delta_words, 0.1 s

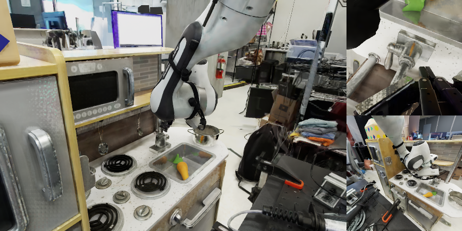R -14 355 752, -22 85 47, -40 36 -84, 0. Camera 552, 2 37 93, 100 -4 0

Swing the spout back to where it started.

R left 17 up 3 away 1 tipaway 3 cw 12 tipleft 5
